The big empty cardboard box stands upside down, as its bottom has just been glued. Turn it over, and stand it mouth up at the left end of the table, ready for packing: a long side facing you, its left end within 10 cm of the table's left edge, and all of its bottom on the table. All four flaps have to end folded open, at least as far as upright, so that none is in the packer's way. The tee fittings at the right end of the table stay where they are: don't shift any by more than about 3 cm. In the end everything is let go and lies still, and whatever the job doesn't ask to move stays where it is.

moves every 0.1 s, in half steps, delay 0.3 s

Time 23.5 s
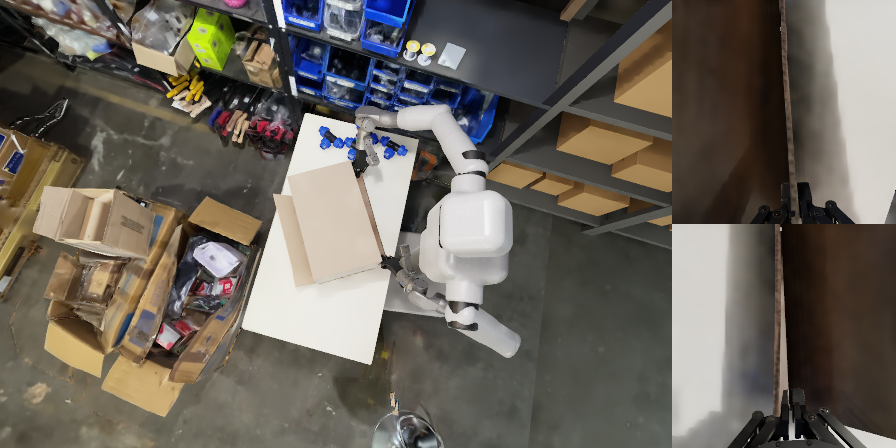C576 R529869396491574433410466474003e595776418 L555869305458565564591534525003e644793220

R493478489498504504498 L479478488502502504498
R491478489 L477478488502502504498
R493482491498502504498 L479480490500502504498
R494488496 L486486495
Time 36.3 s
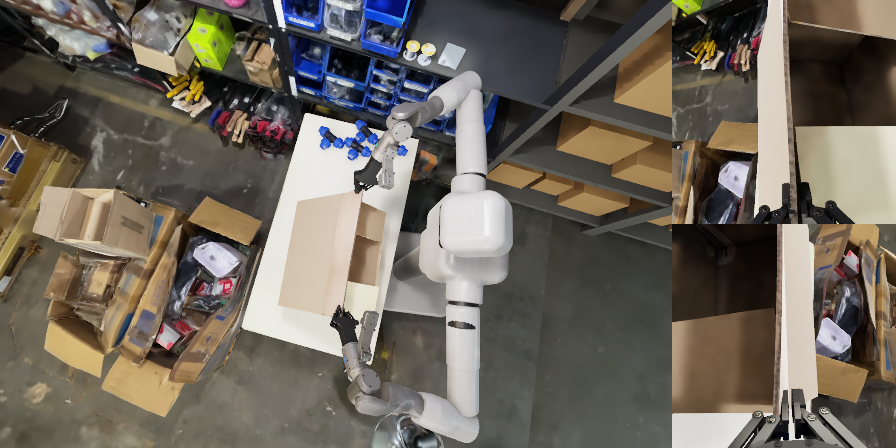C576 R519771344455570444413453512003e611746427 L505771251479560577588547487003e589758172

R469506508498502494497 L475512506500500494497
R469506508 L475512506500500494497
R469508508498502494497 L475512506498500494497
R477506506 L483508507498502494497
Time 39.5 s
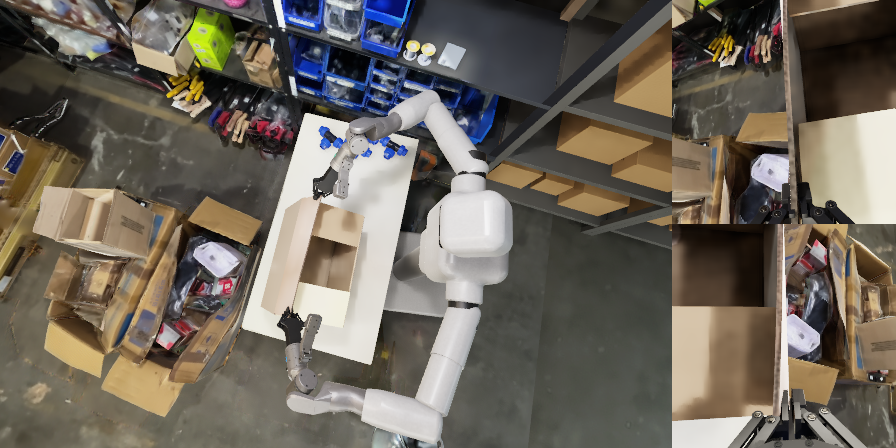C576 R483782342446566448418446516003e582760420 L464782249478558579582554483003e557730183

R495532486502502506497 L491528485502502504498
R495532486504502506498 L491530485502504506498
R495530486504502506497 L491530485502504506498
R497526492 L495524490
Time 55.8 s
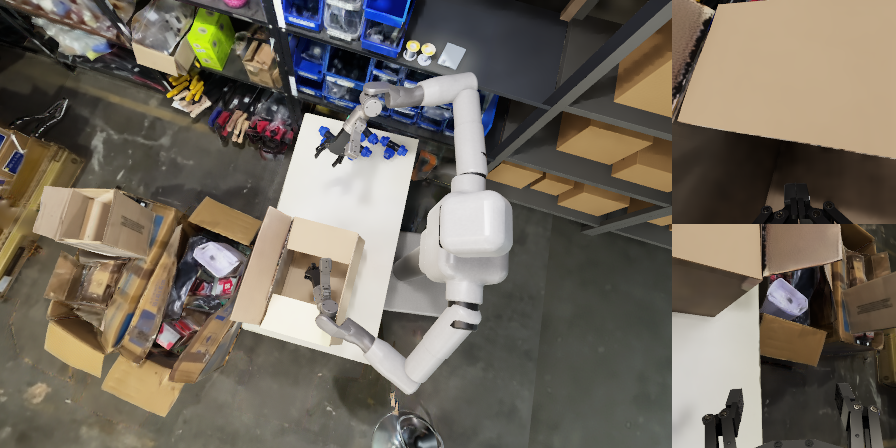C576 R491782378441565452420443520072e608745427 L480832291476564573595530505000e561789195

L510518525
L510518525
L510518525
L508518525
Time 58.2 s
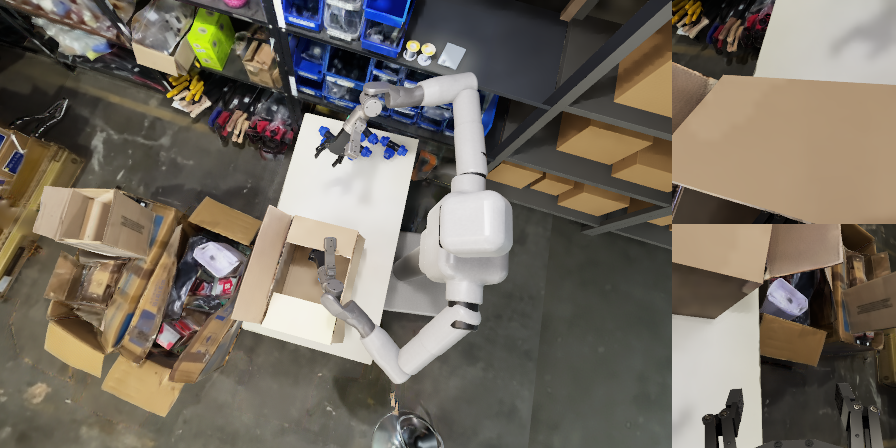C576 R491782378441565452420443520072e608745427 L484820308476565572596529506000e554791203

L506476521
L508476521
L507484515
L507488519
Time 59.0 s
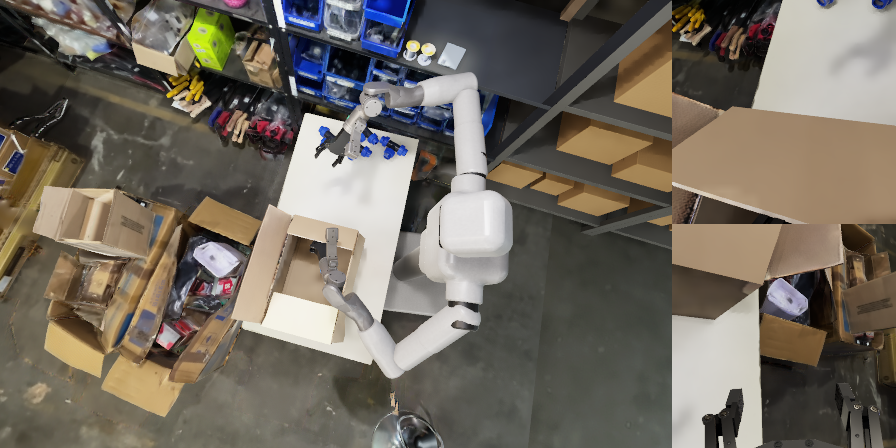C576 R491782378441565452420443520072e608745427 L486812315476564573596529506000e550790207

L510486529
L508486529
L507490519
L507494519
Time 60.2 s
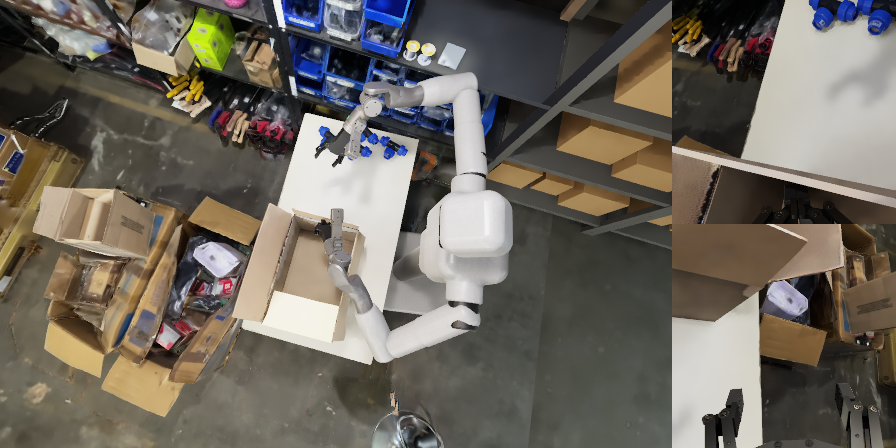C576 R491782378441565452420443520072e608745427 L490807330476564573596529505000e544792217

L504504522
L510504531
L510504529
L508504529
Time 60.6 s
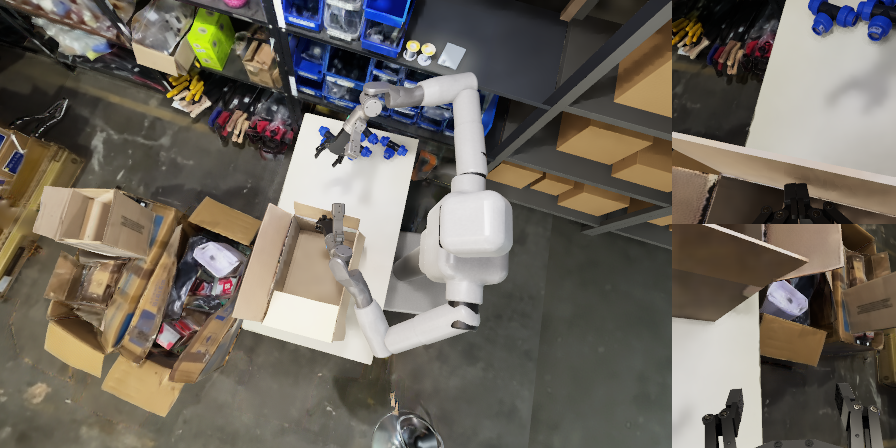C576 R491782378441565452420443520072e608745427 L492807335476564573595529505000e543792222

L508504529
L508504527
L507504519
L504492502
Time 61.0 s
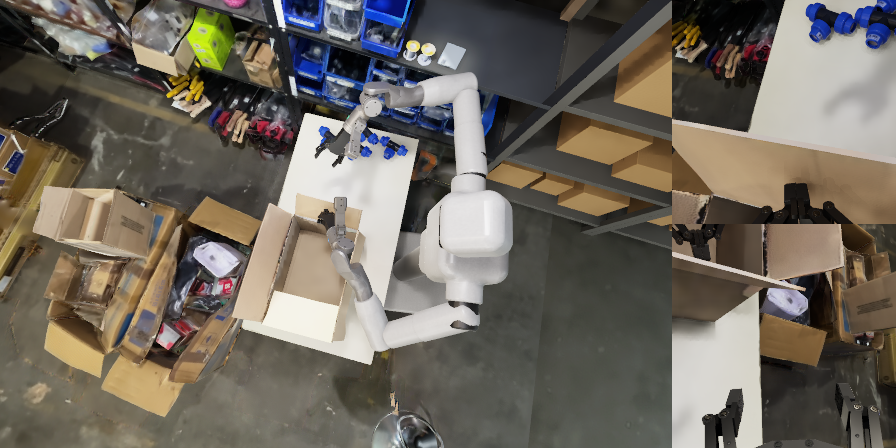C576 R491782378441565452420443520072e608745427 L493807341476564573596529505000e542793226

L503480490
L503472488
L501470486
L503470486
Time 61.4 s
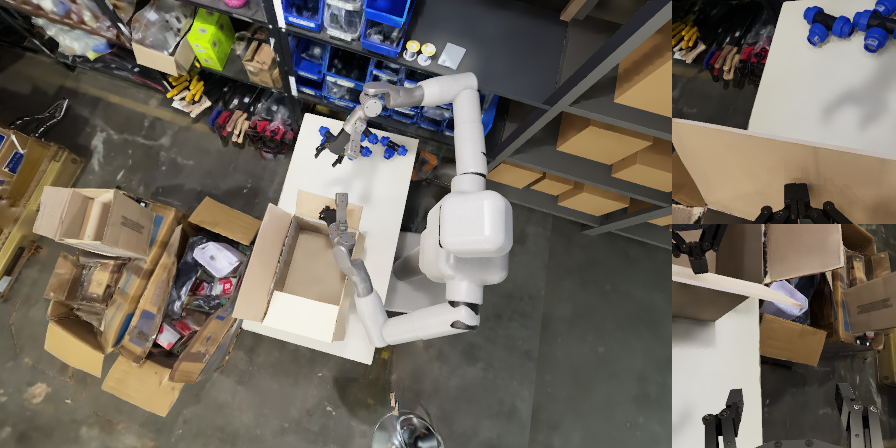C576 R491782378441565452420443520072e608745427 L495807343477565573596529505000e541793229

L501472486
L503472486
L503472486
L501482492
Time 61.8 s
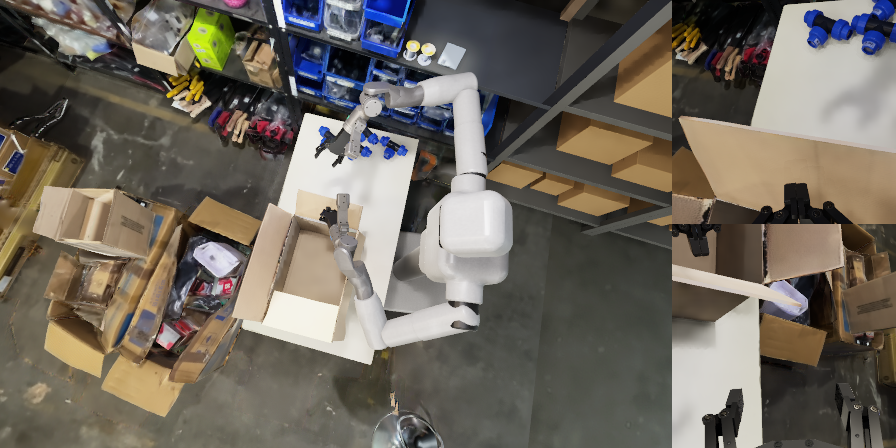C576 R491782378441565452420443520072e608745427 L495802340477565573596529505000e540791227

L498494498
hold
hold
L498498500502498502500e502502500
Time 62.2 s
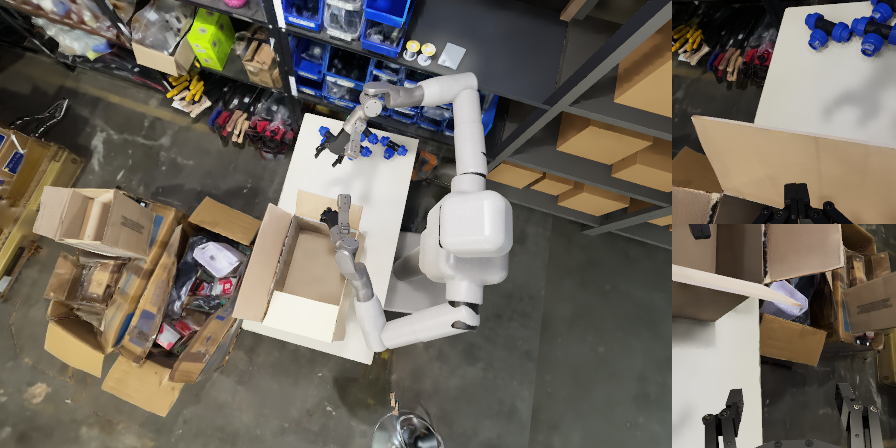C576 R491782378441565452420443520072e608745427 L496798339476564573595529505000e539790226

L496494504504498502500e504504500
L495490510508500503500e506506500
L489482517514498505500e508510501
L484478523518496505500e512514503
L482470525523494508500e514518503
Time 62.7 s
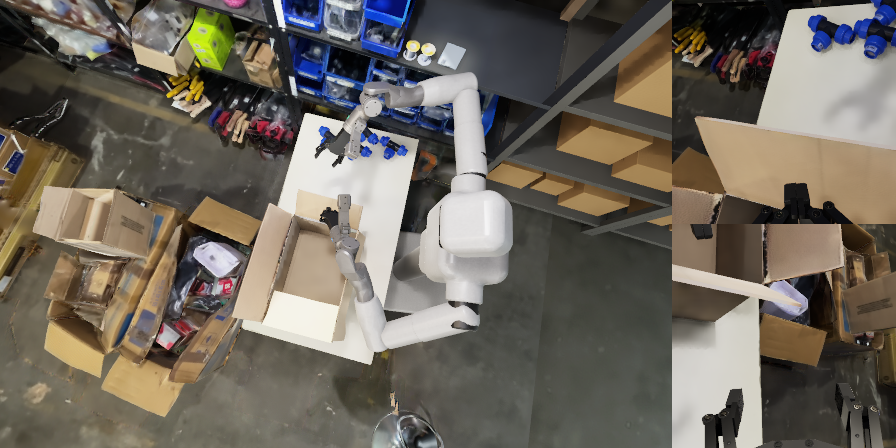C576 R491782378441565452420443520072e608745427 L495797339475563574595530506000e539790226

L478462524527492508500e518520501
L476458522530488506500e520522503
L470448520536486505500e522524506
L467442514540482503500e524524504
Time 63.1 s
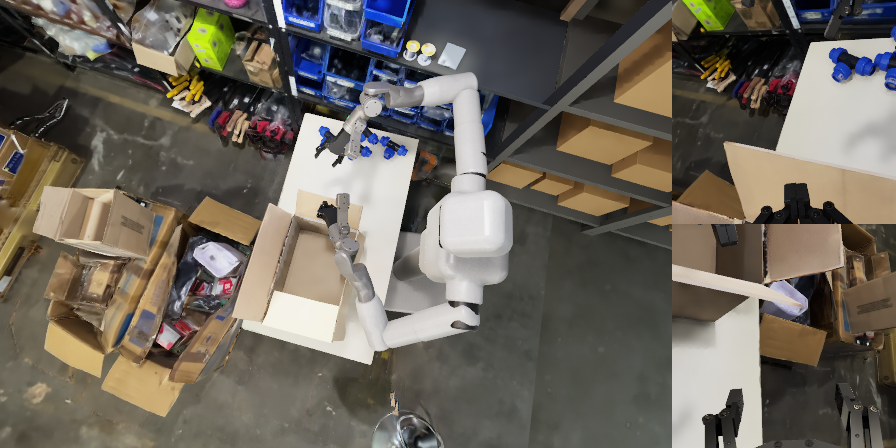C576 R491782378441565452420443520072e608745427 L492791344470550581593534514000e542793226

L458442501542476501500e526524504
L453440488544474497500e528526504
L446444474545470493500e530526504
L437450455547464491500e532526504
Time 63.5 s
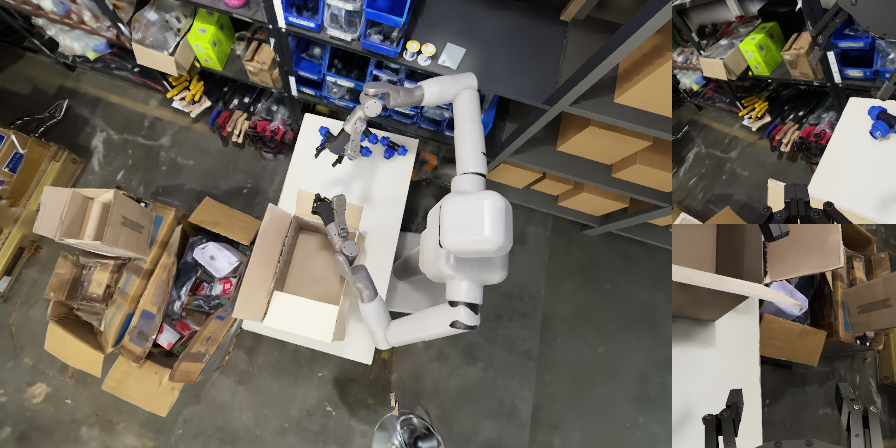C576 R491782378441565452420443520072e608745427 L486781347460529587590532531000e545797227

L434462439547462485500e534526505
L434478423548458481500e536526505
L431496407546454477500e536524505
L437520397544454471500e536522503
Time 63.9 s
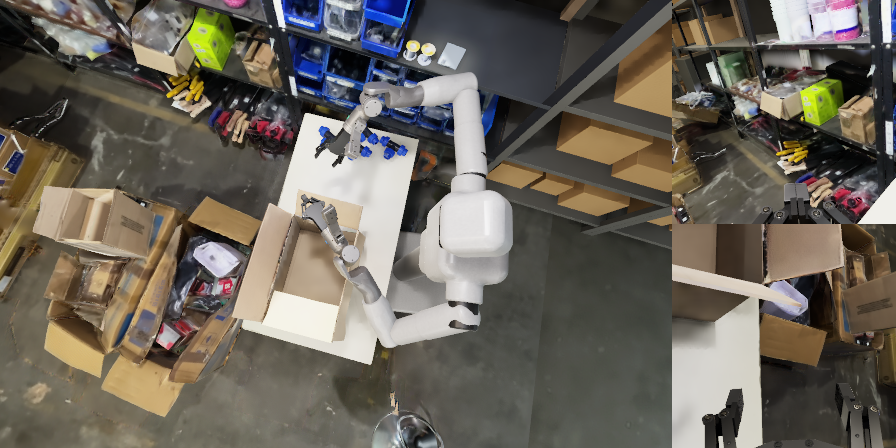C576 R491782378441565452420443520072e608745427 L474768342441501581580514558000e551802227

L442538387543454467500e536522503
L452560384541454465500e536520503
L463580383537454463500e536518503
L478598390533456460500e534518505
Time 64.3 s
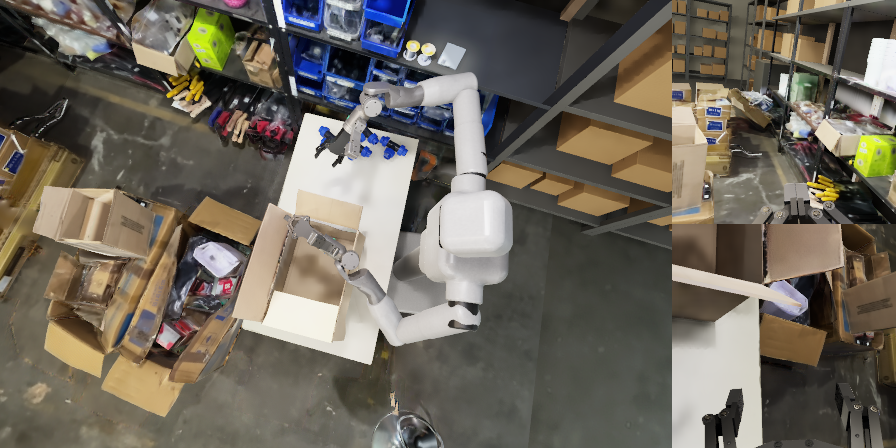C576 R491782378441565452420443520072e608745427 L458767321415490551552474581000e558807228

L492606395531456458500e534516505
L507612406529460458500e530514504
L518610419525464460500e528512502
L527606432521468461500e526510502
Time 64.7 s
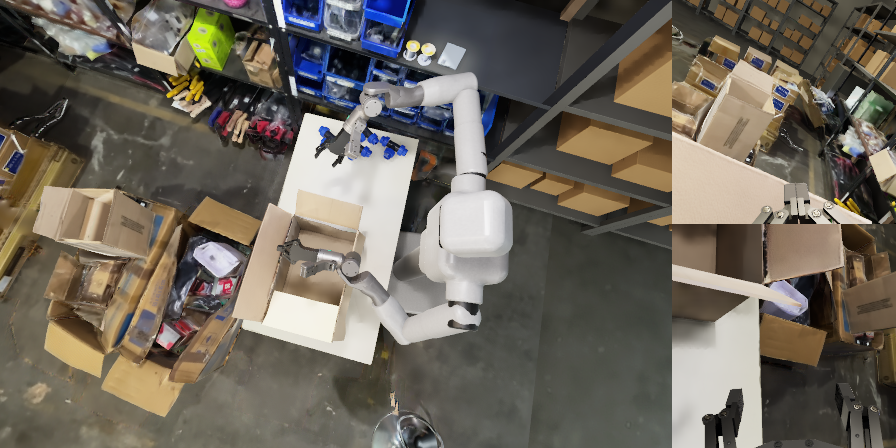C576 R491782378441565452420443520072e608745427 L451781299403503523518445582000e565810229

L534596446519474465500e524508502
L535584457516478471500e522508502
L532566468514482477500e518506501
L526548480509488481500e512504503
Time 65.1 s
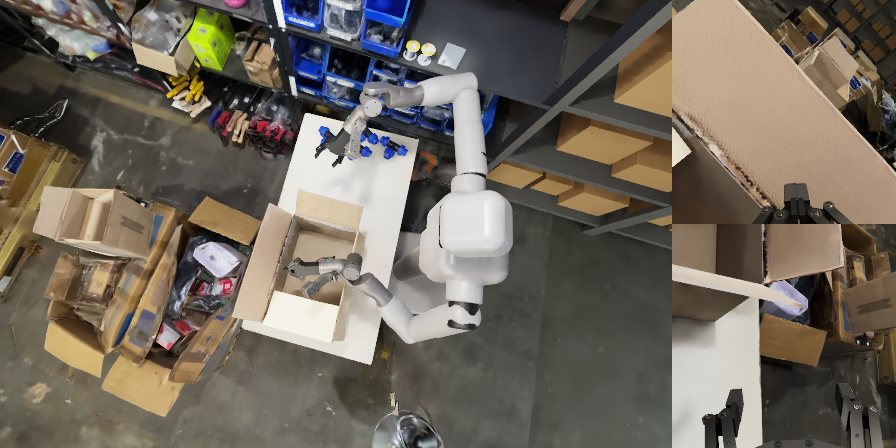C576 R491782378441565452420443520072e608745427 L455806280405532498475431568000e570813229

L515528487505492488500e506502502
L506510494e502500500
L504504498
L504504500
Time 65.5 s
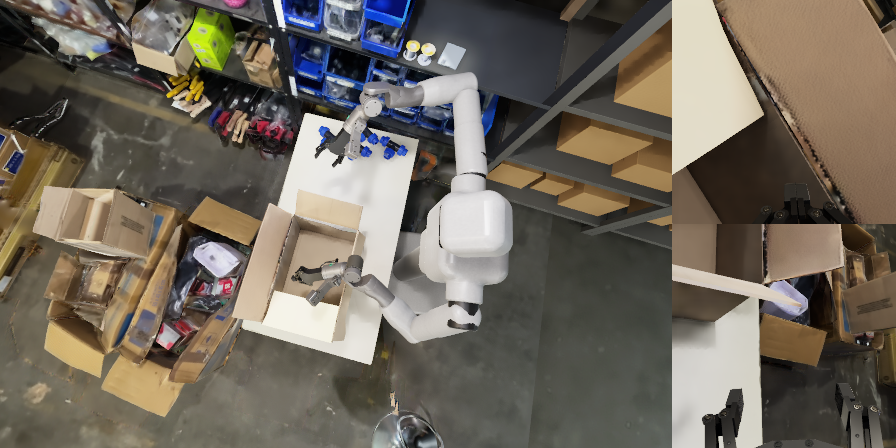C576 R491782378441565452420443520072e608745427 L460817275412546491458431558000e573814229

L502504500
L502504500
L504504500
hold
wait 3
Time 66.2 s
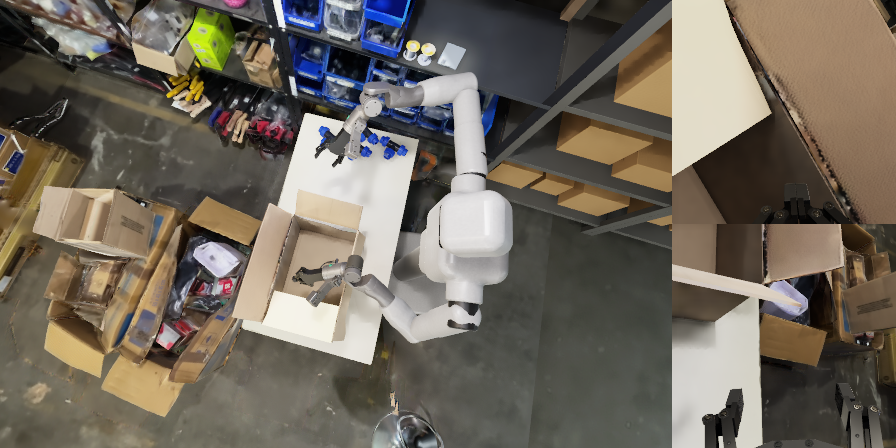C576 R491782378441565452420443520072e608745427 L461819274413548490455431557000e574814229

L498510496
L497522492
L497530486
L497530484
L495528484e523508508
L495528486e523508512
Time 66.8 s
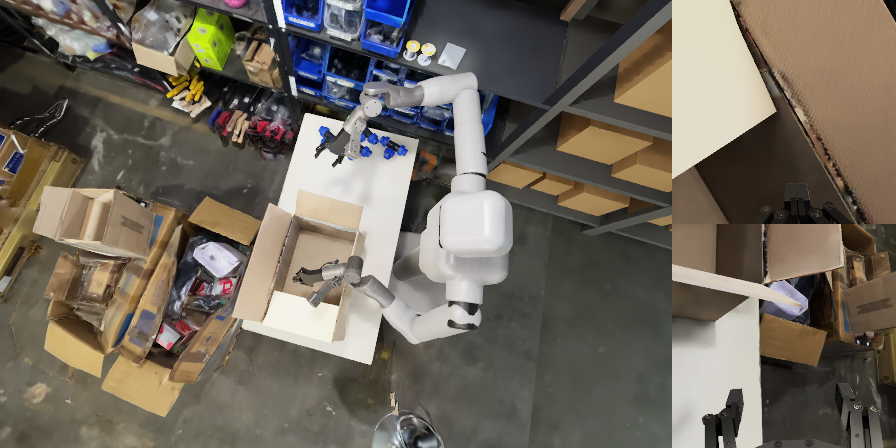C576 R491782378441565452420443520072e608745427 L461820274413548490456431557000e574814229

L497530486
L497522488
L497520486
L495522482
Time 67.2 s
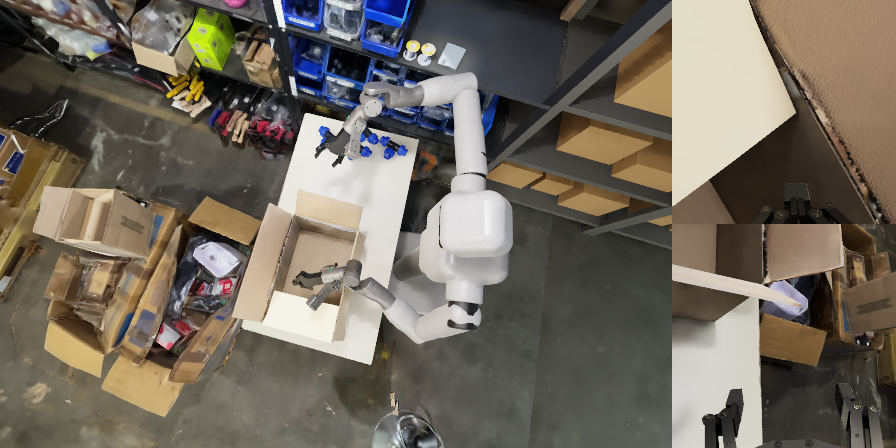C576 R491782378441565452420443520072e608745427 L460827271413548490456431557000e578815229

L496526480
L496526480
L494526479
L494526477
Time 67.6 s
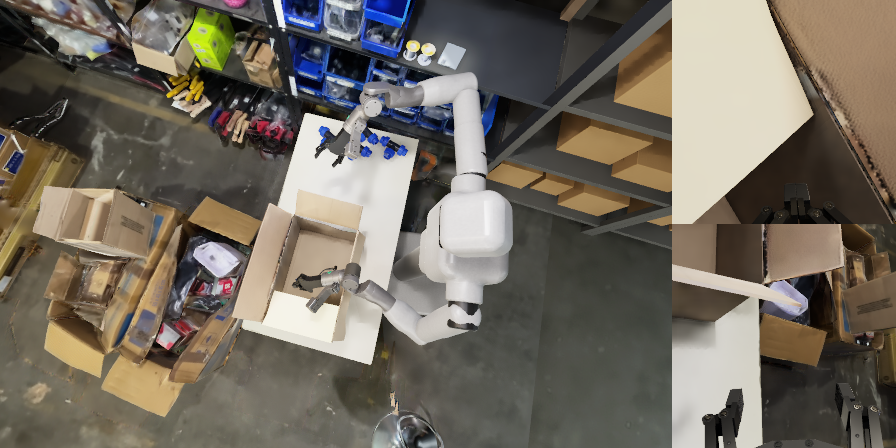C576 R491782378441565452420443520072e608745427 L459830269413548490456431557000e580815228

L496526478
L497518484
L495500484
L493482481
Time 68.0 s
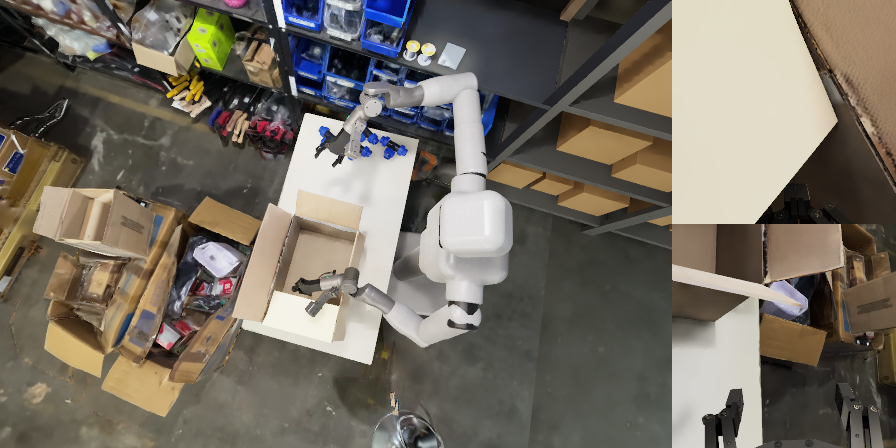C576 R491782378441565452420443520072e608745427 L458836265413548490456431557000e581815226

L494474477
L492472479
L492472479e498500500
L493478485e498500502
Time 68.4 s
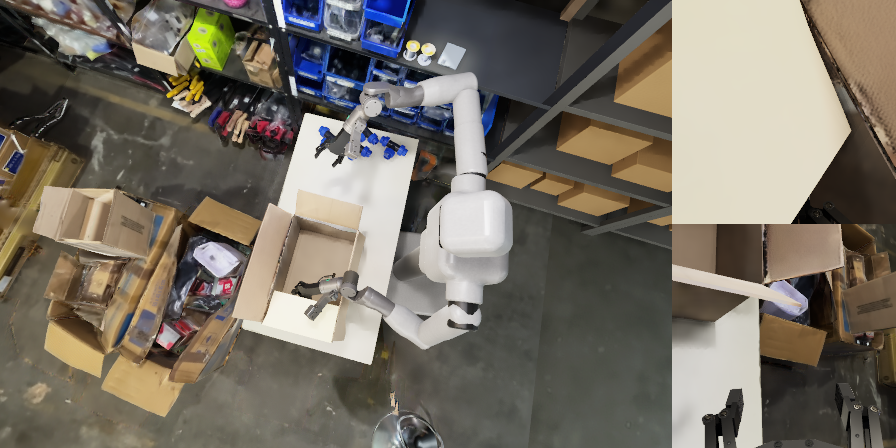C576 R491782378441565452420443520072e608745427 L458836262413549490455431557000e581815224

L495478488
L497474488
L495466486
L493466485
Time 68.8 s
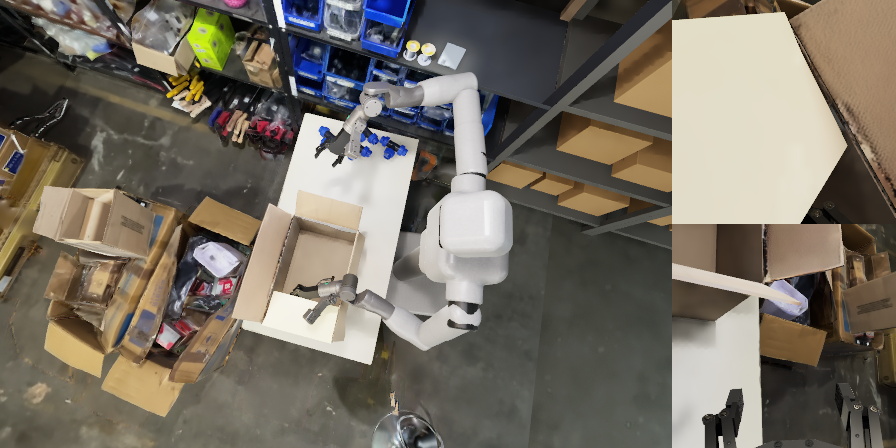C576 R491782378441565452420443520072e608745427 L457832259413548490455431557000e581814224

L493466487
L493464487
L495466488
L495474492
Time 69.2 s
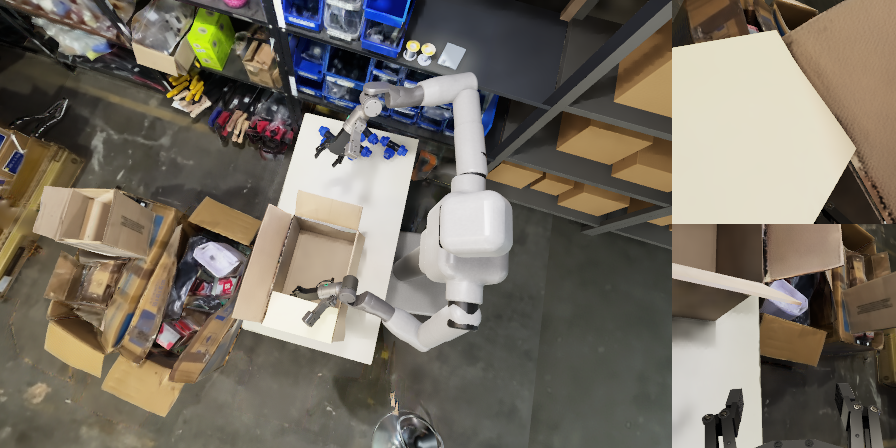C576 R491782378441565452420443520072e608745427 L457827257413549490455431557000e580814222

L495476488
L493474481
L492470477e496500504
L492472477e496500506
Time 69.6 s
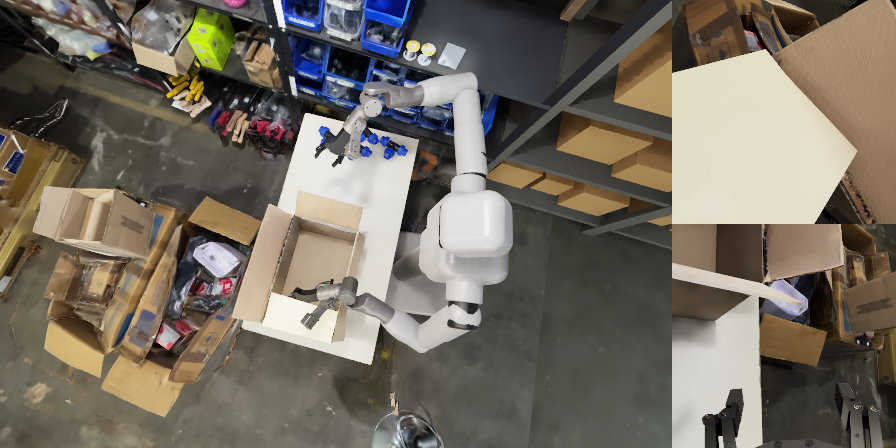C576 R491782378441565452420443520072e608745427 L456822256413549490455431557000e578813222

L494472479
L494472479
L492470477
L493478483
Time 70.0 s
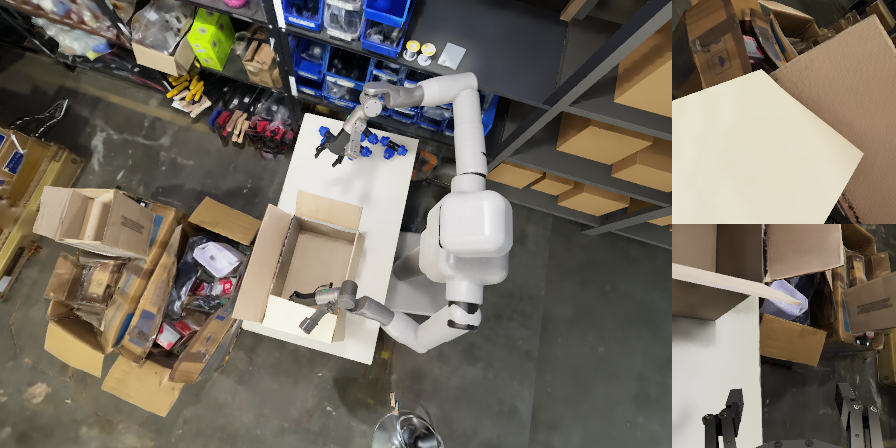C576 R491782378441565452420443520072e608745427 L455817252413549490455431557000e578813221

L493482481
L494484475
L490480469e496500500
L490480469e496500502
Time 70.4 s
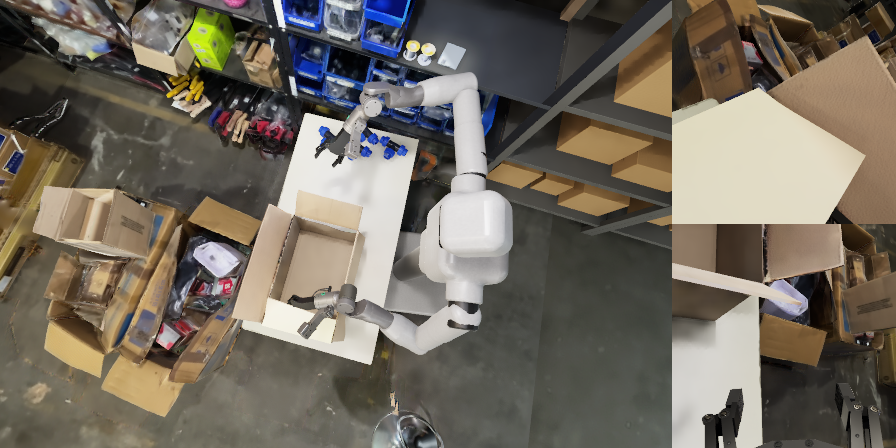C576 R491782378441565452420443520072e608745427 L455813249413549490455431557000e576812220

L492482473
L492482473
L490480471
L492484477
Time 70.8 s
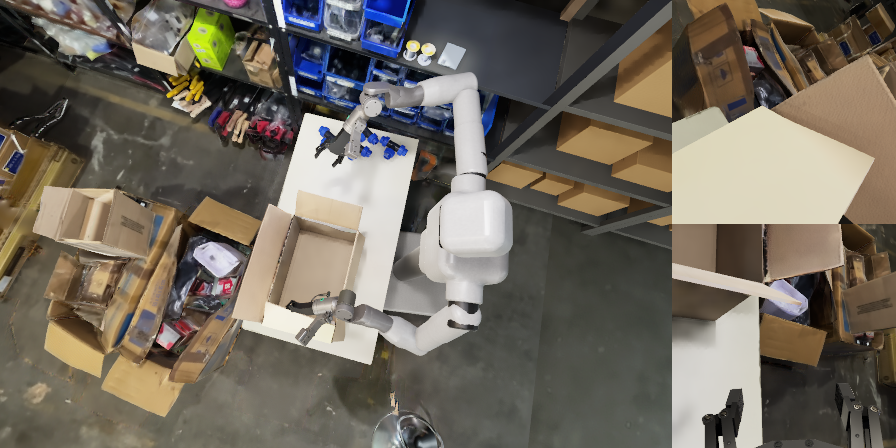C576 R491782378441565452420443520072e608745427 L454811244413549490455431557000e576812219

L492488475
L492492471
L491492465
L492494467
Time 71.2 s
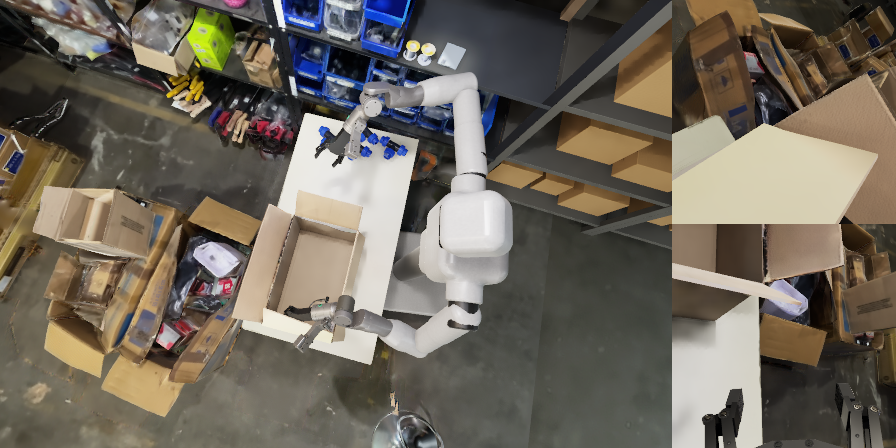C576 R491782378441565452420443520072e608745427 L452808240413548490455431557000e575811217

L492496467
L492496467
L493496465
L494498473
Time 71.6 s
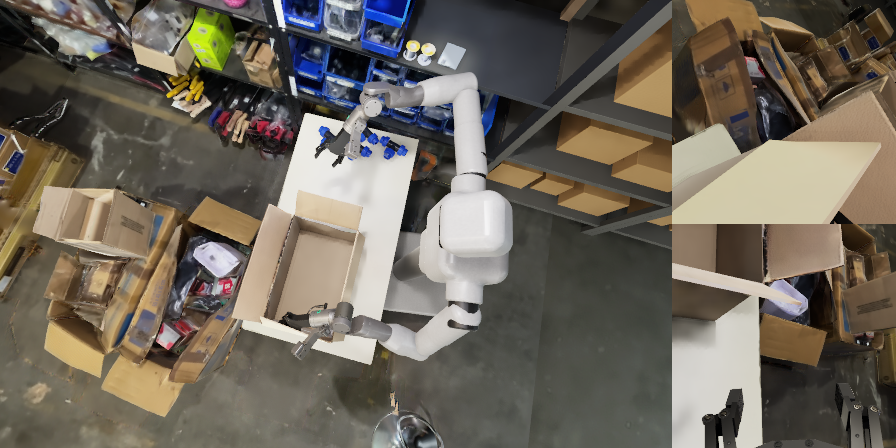C576 R491782378441565452420443520072e608745427 L451807234413548490456431557000e575810215

L494500473
L492504473
L492504467
L492506467
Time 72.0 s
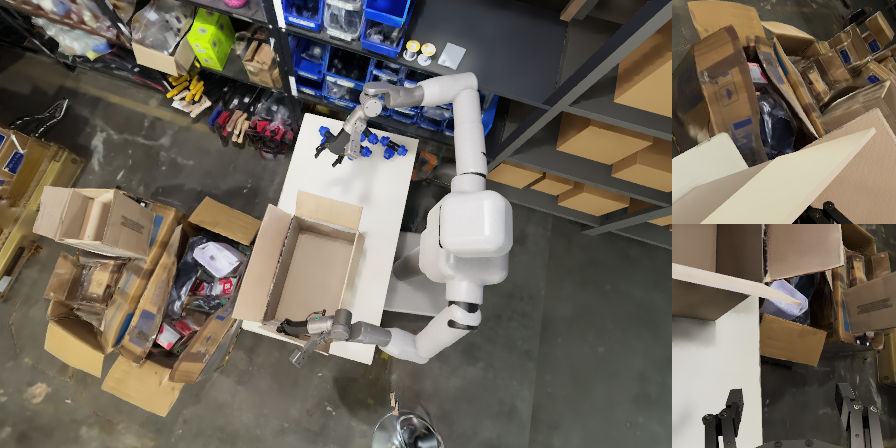C576 R491782378441565452420443520072e608745427 L450806229413548490456431557000e575809213

L493504465
L495504465
L494504467
L494504475
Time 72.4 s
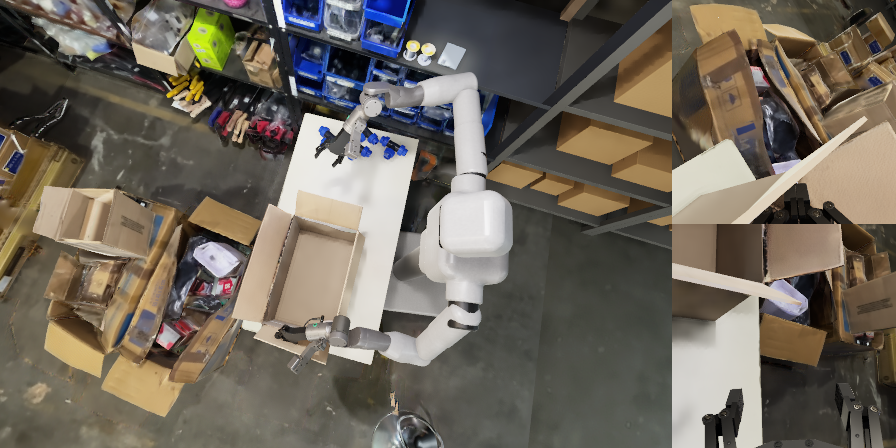C576 R491782378441565452420443520072e608745427 L448807224413548490456431557000e576808211

L501492490500498500540
L508480501500498500540
L510470507500498502540
L507468509500500502540
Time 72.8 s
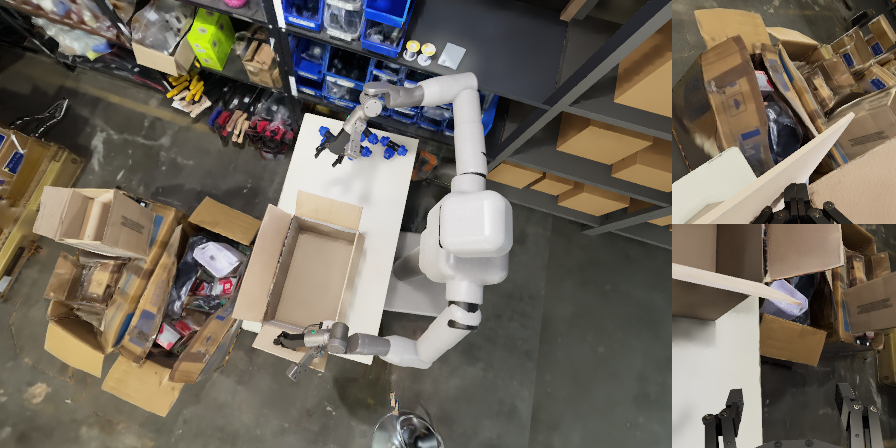C576 R491782378441565452420443520072e608745427 L447808219413548490455431557000e576807209

L507468511500500502530
L507468509500500502517
L507468509502500502504
L507470509
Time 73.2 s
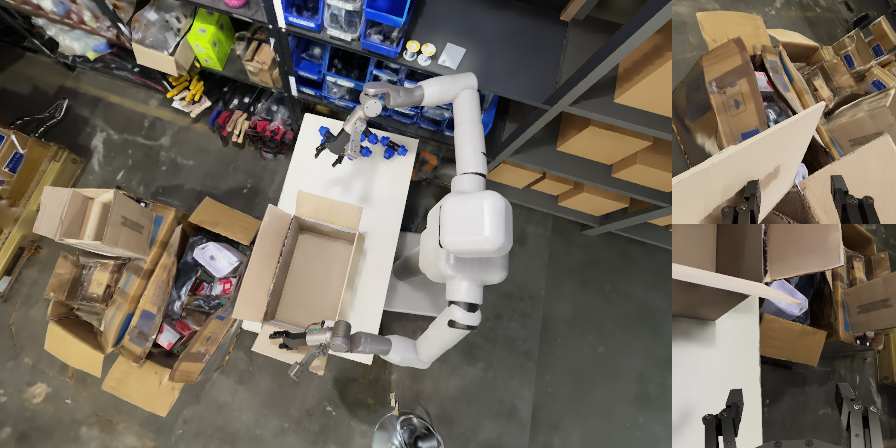C576 R491782378441565452420443520072e608745427 L449804220413549489454431557055e575807209

L504480504
L500490502
hold
hold
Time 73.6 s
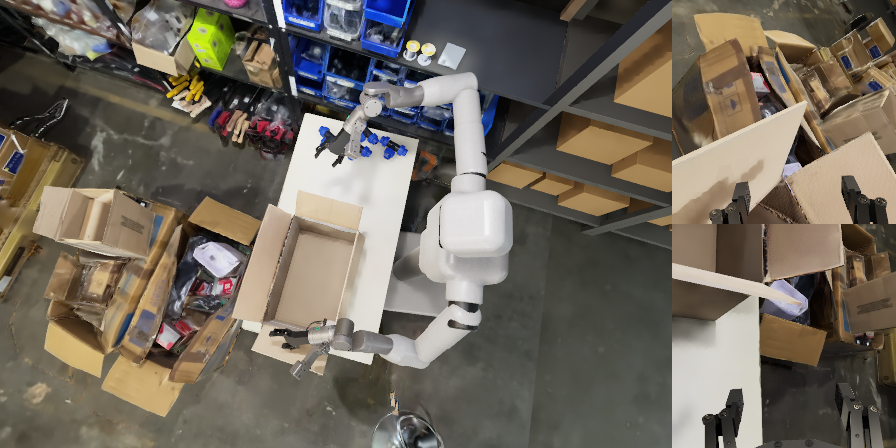C576 R491782378441565452420443520072e608745427 L451798222413548489455431557071e574807209

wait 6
L512490499e502500500
L544466499502500498500e514504501
L580444498e526510502
L601430495e536512505
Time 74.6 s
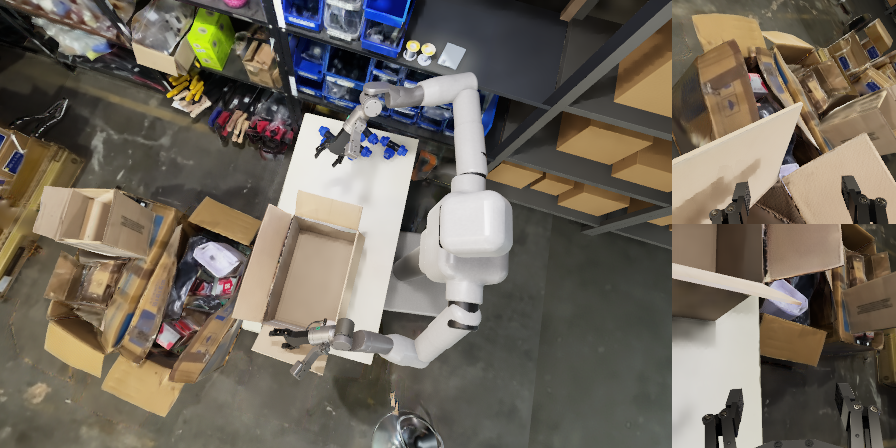C576 R491782378441565452420443520072e608745427 L451797222413548489455431556071e574807209

L599438493e536510505
L569458493496500504500e526506502
L531484490492500501500e503522538
L508502499e487542573
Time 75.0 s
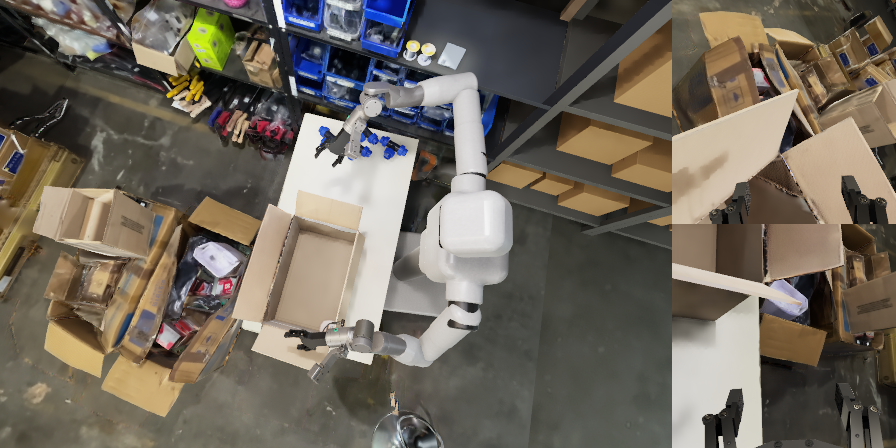C576 R491782378441565452420443520072e608745427 L468786222413549491454430555071e579807209

Le480546579
Le480546579
Le478546579
Le478546579
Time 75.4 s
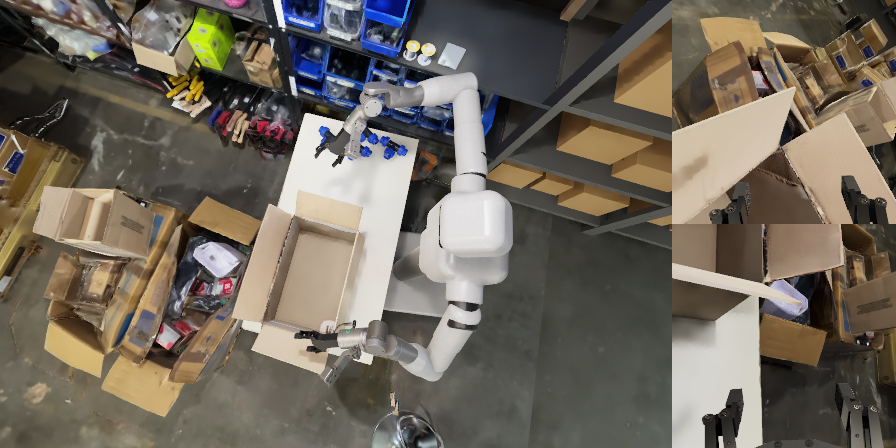C576 R491782378441565452420443520072e608745427 L474782221413548490455431557071e584803200

Le478546579
Le478546579
Le478546579
Le478546579
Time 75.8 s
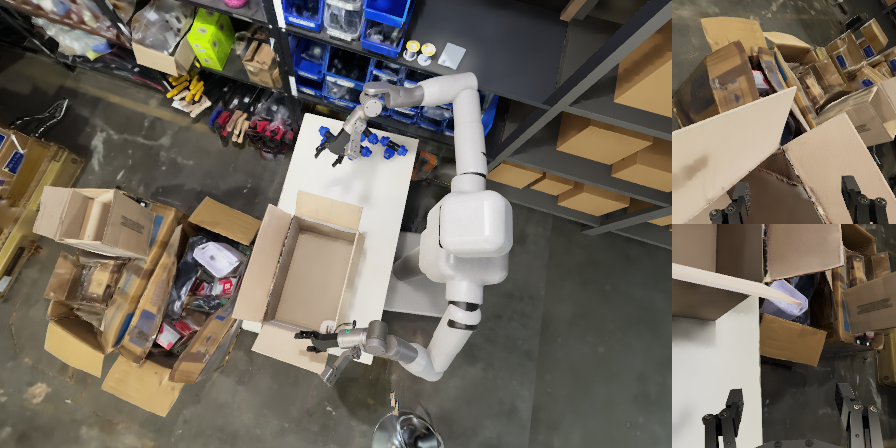C576 R491782378441565452420443520072e608745427 L474782221413548490455431557071e584803200

Le478546579
Le478546579
Le478546579
Le478546579
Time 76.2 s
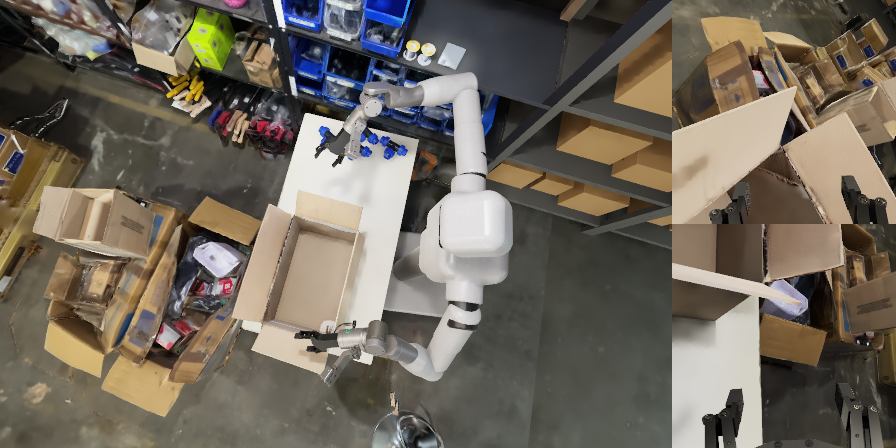C576 R491782378441565452420443520072e608745427 L474782221413548490455431557071e584803200

Le478546579
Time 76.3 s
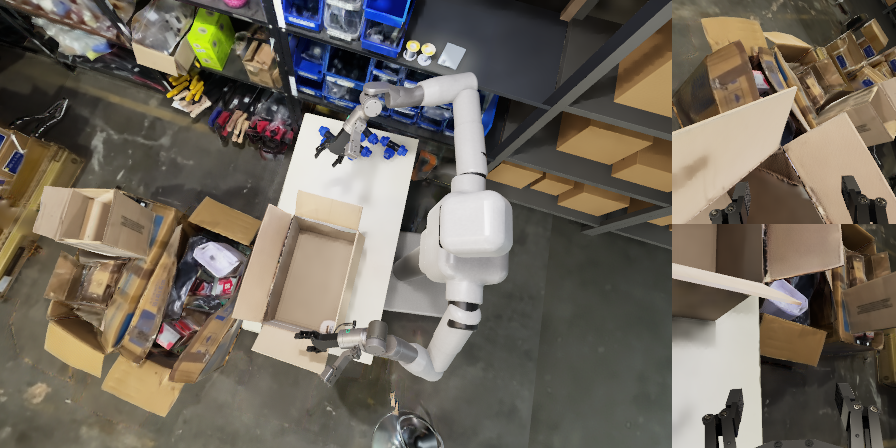C576 R491782378441565452420443520072e608745427 L474782221413548490455431557071e584803200

done
